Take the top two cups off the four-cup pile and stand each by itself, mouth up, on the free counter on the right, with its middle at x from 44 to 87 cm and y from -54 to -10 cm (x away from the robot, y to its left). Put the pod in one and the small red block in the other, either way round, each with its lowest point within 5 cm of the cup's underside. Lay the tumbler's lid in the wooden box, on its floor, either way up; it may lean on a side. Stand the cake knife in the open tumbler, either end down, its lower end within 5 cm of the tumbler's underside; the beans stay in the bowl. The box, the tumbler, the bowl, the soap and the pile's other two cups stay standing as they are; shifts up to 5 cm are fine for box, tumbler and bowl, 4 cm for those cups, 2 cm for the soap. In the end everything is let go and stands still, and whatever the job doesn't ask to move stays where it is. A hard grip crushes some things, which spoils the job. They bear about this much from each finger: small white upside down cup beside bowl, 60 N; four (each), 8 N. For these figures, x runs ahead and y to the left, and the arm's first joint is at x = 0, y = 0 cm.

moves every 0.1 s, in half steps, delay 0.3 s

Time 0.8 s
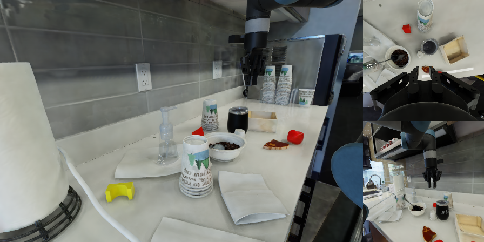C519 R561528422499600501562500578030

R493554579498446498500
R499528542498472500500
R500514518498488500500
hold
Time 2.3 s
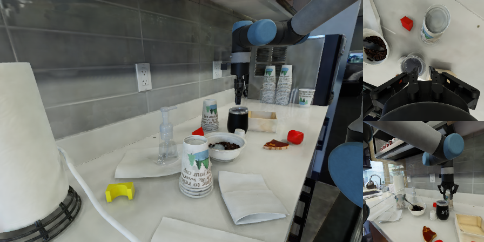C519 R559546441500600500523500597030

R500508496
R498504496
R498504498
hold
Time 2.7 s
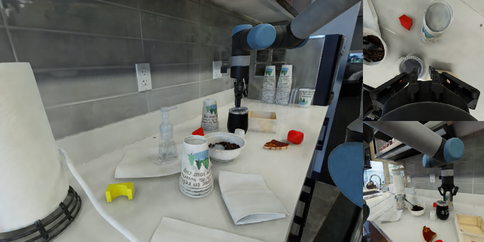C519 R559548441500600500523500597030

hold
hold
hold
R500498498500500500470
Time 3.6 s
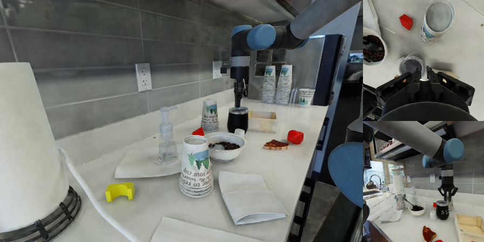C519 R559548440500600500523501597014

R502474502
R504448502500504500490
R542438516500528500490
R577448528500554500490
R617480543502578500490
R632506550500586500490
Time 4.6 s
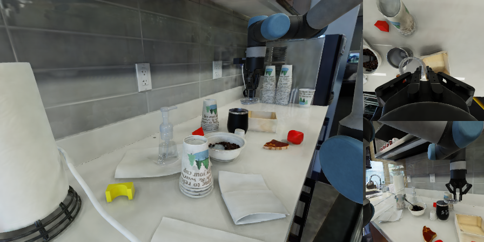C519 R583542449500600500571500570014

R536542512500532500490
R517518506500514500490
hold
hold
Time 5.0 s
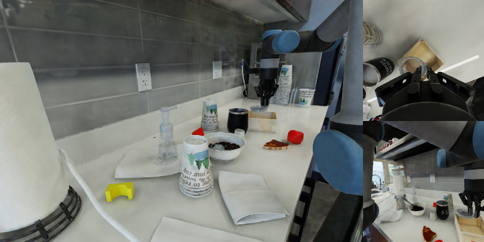C519 R597554454500600500593500536014

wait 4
R500524502
R500546502
R500564500
R500564500
R500560498
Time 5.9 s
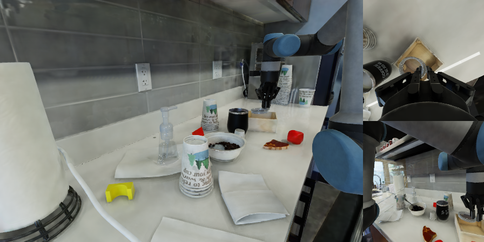C519 R598559454500600500593500536014

R500556498
R500540496
R500530498
R500514496
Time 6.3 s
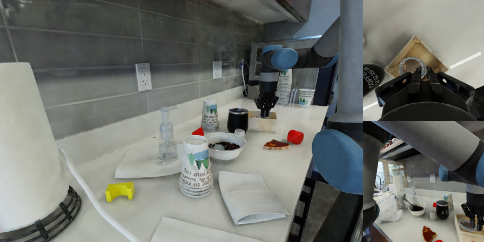C519 R598568455500600500593500536014

R500508496
R500504496
hold
R500500498500500500514
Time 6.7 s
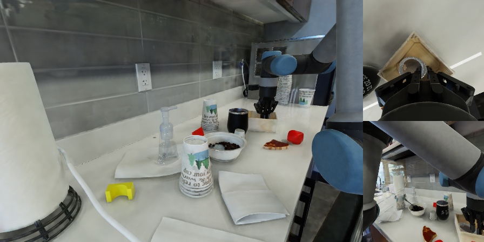C519 R598572455500600500593500536014

R500498498500500500511
R500498498500500500511
hold
hold
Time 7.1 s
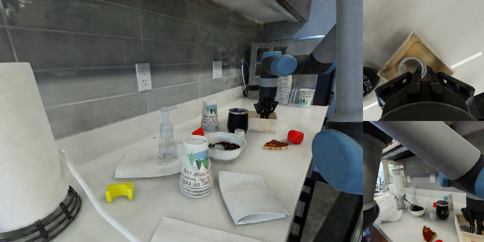C519 R598572454500600500593500536024

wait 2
R500466500
R500436500
R476420501487504509540
R452428501474508517540
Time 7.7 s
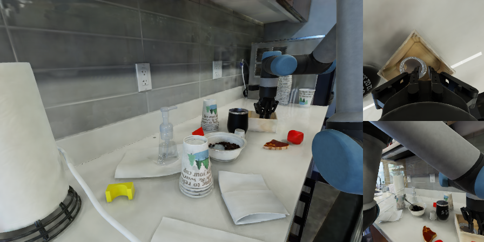C519 R598569454500600500593500536025

R418440503453516527540
R402448503439520533531
R390450504427528534518
R390446502425530530506
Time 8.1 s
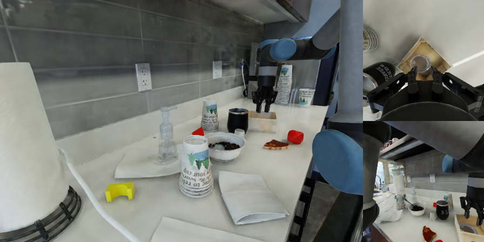C519 R588556453487597479595518527059

R386444502422534523500
R384442503418536521500
R378440503411540514500
R374440504404542508500
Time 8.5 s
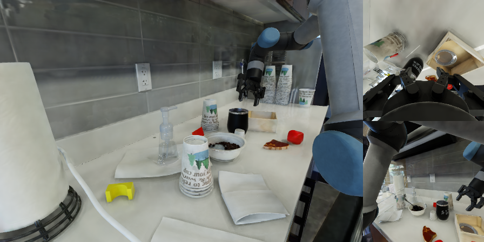C519 R568545453462572442591541492071

R368448504401542499500
R368456506403540495500
R390476504421532491500
R412492504437524491500
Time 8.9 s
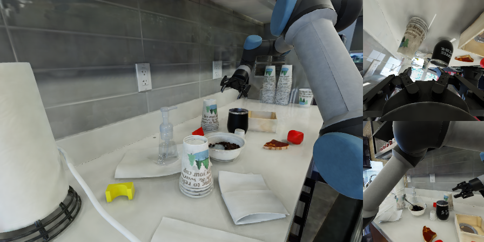C519 R548535454443533425582530451071

R454504501467512494500
R478504502488504497500
hold
hold
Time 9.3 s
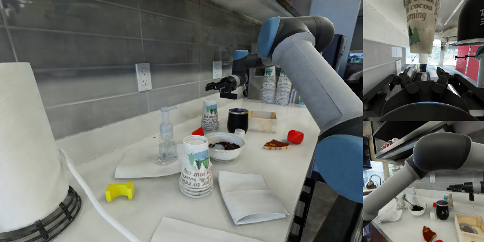C519 R531532455431504428572500431071

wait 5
R493520495
R489540489
R484554486
R485554488
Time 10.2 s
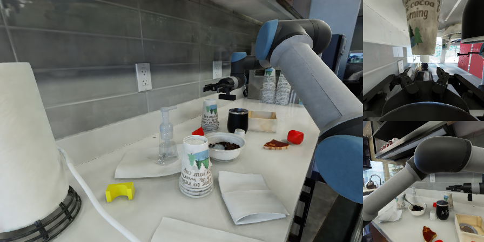C519 R530534454431505428573500431071

R489564491
R495576494
R500574498
R500566498
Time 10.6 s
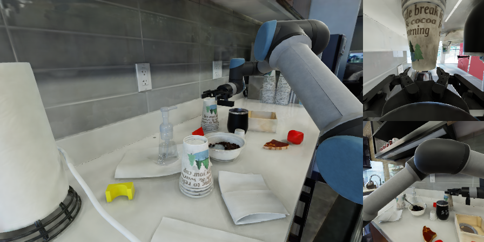C519 R528543452431505427573500431071

R500544498
R500528498
R500510498
R500506498
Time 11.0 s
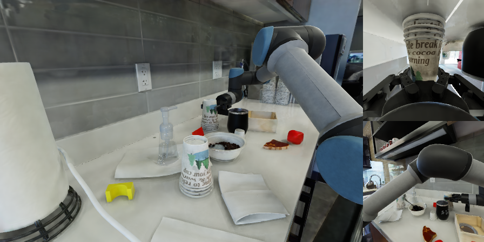C519 R528555452431505427573500431071

hold
hold
hold
hold
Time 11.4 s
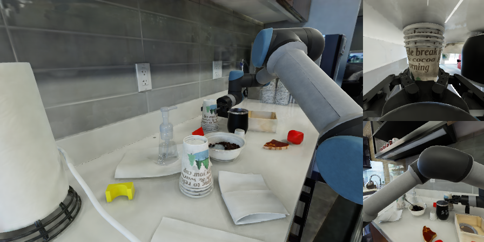C519 R528555452431505428573500431071

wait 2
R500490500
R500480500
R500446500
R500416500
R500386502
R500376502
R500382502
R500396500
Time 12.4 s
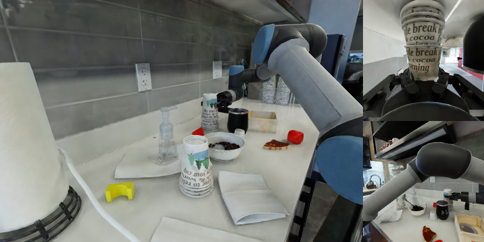C519 R528544452431504428573499431071

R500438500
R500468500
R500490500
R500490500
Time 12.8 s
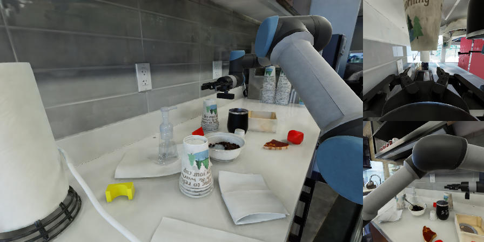C519 R528527452431504428573499431071

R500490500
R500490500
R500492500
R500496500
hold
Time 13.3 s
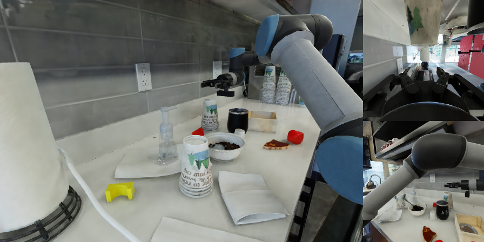C519 R528526452431504428573500431071

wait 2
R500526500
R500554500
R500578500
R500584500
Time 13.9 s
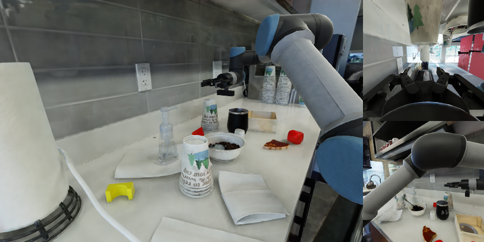C519 R528526452431505428573500431071

R500586498
R500586498
R500584498
R500584500
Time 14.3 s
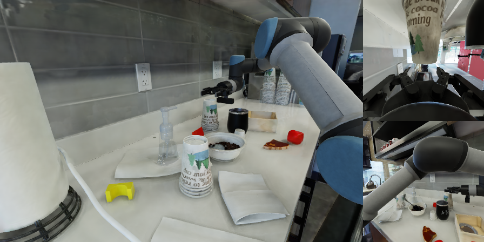C519 R528540452431505428573501431071

R500564498
R500544498
R500526498
R500524498
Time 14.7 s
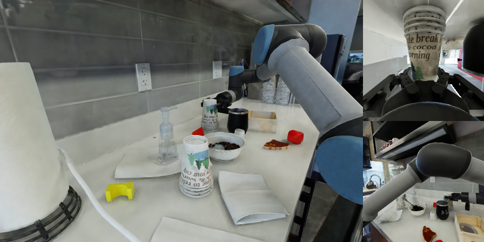C519 R528553452431505428573501431071

R500518498
R502514496
R500510498
R500510498
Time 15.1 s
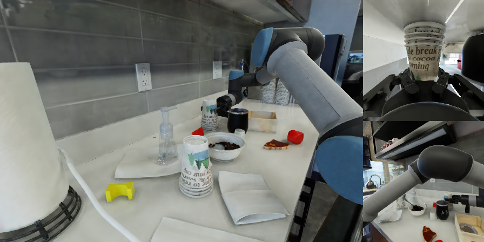C519 R528556452431505428573501431071

R500510498
R502510498
R502508500
R502506500
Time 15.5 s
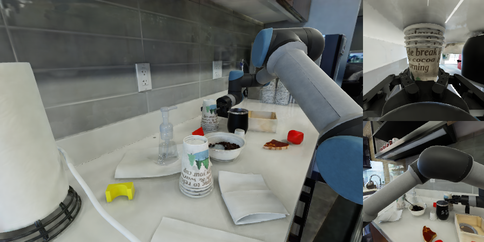C519 R528556452431505428573500431071

R500506500
R500506500
R502506500
R502506500
R502506498
R500506500
R502506500
R502504500
R502504500
R502504500
R502504500
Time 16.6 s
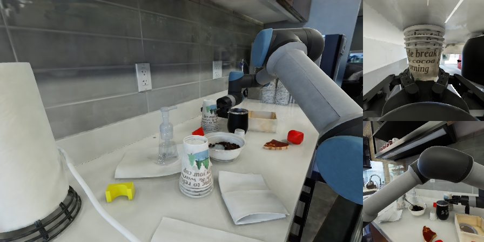C519 R528556452431505428573500431071

R500504500
R500494500
R502482500
R502448500
R500420500
R500390502
R500380502
R500388502
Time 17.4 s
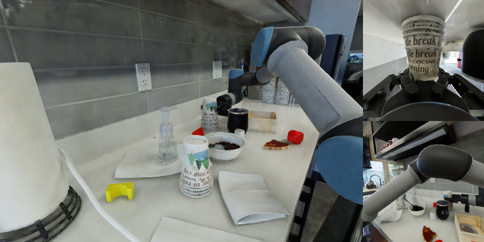C519 R528547452431504427573500431071

R500402500
R500442500
R500472500
R500494500
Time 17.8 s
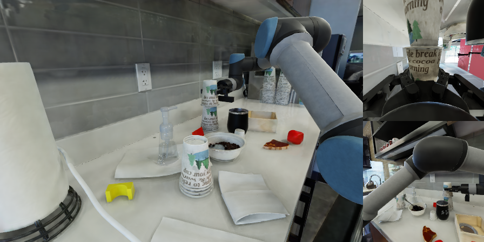C519 R528529452431504427573500431071

R500496500
R500496500
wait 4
R502494504505500506500
R503490508509502511500
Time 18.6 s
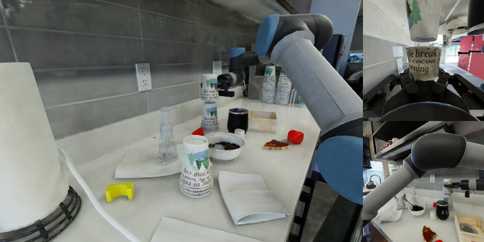C519 R528526452431505428573500431071

R504484518523504524500
R507480525534506533500
R511482543552508549500
R516488557563510559500
R518510570576512570500
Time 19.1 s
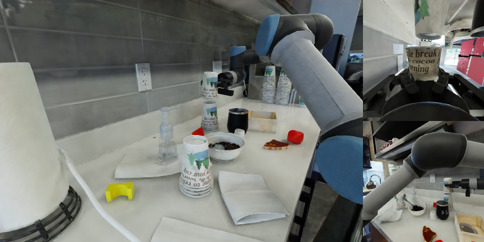C519 R528523455429505430569523431071

R520528576584512573500
R520550576591512575500
R520558572594514572500
R517566567596514570500
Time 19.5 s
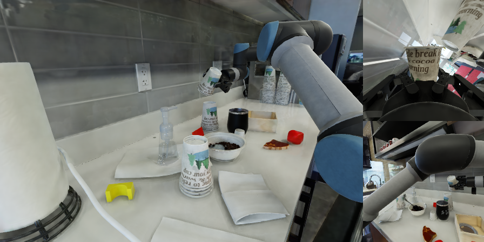C519 R531523466423505437547572449071

R517568565598514566500
R517572561599512562500
R516574559601514559500
R514576555605514557500
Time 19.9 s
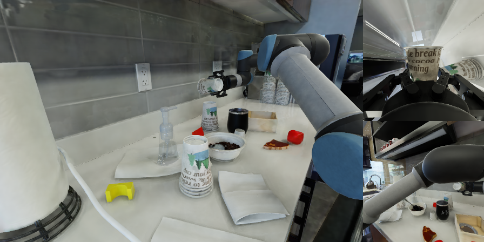C519 R534534480415505448498599512071

R514580553607514555500
R513580547604514547500
R515580545601514543500
R512572535587512537500
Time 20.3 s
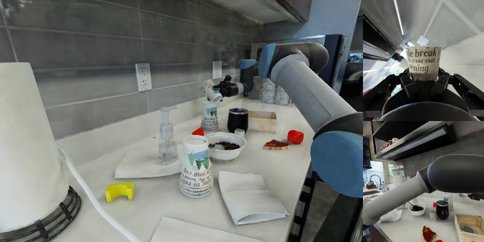C519 R536545488409505458473570566071

R509564529576510530500
R506560517548506519500
R505558511529504511500
R504548504511502505500
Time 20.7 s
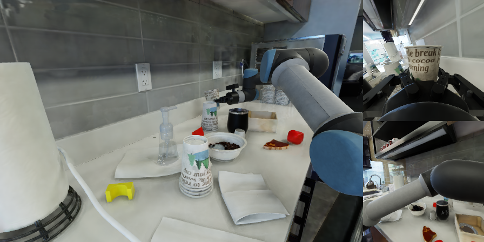C519 R538558496405504468469509594071

R504538502
R504524500
R502516500
R502512500
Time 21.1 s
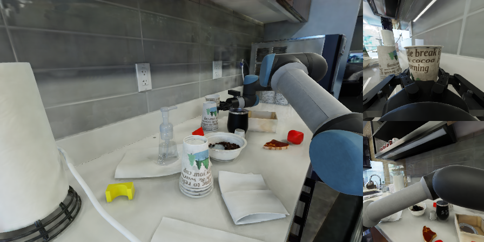C519 R538564497405504470470499595071

R502512500
R502508500
R502504500
hold
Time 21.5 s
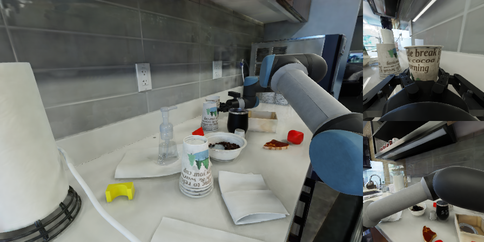C519 R538566497405503470470499595071

hold
hold
hold
R500504500
R500508500
R500506500
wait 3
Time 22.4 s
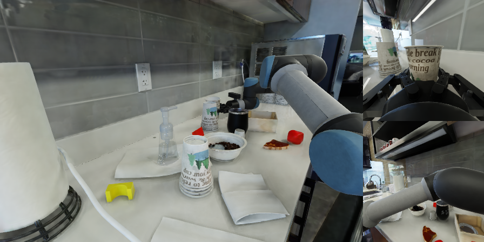C519 R539567497405503470470500595071

R500502500500500500514
R502500500500500500514
R502500500500500500513
hold
hold
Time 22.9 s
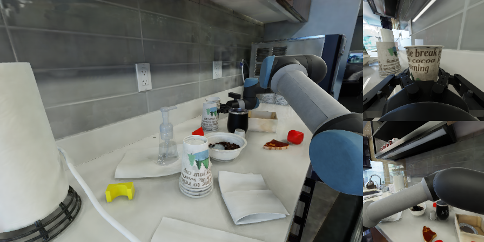C519 R539567497405503470470500595084

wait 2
R529490509
R556482518
R578478512485498496500
R578480499473498491500
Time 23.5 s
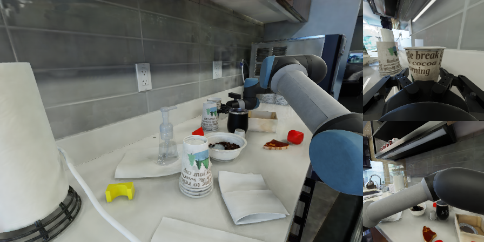C519 R540567497405503470470500595085

R576476463435494477486
R571470436410494466486
R559450411387492456487
R548436406386492454500
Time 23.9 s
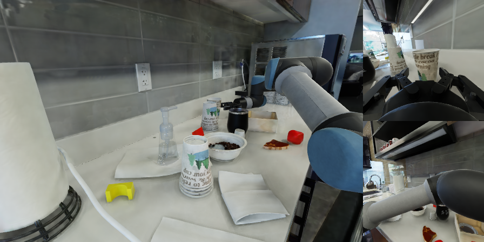C519 R556563495406503467469528591077

R528420406386490450500
R516414410388490448500
R495408414387492444500
R481408418389492442500
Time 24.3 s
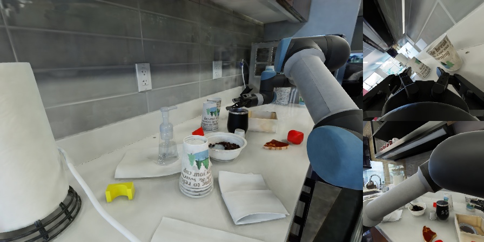C519 R563554480408503460480583552071

R457412422391492440500
R440418428393490439500
R415438439392492435500
R400456449392490433500
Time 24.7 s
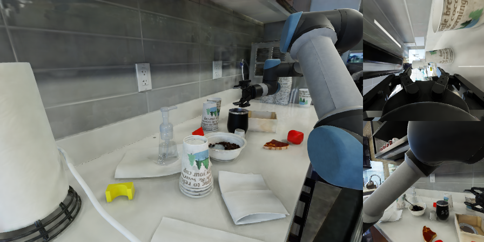C519 R561539465412504452514597483071

R390488466396492431500
R387510478400492431500
R407524494421494442500
R428526500439494454500
